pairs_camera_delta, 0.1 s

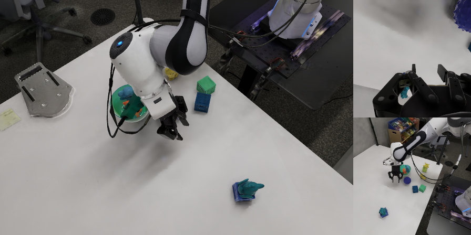R 18 42 749, 41 59 69, 39 -80 45, 52. Camera 826, -1 -44 -90

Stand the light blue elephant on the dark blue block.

position x=-28 y=-27 z=+10 rotation rx=+3.7 ry=-5.7 rz=-3.9 grip=+1
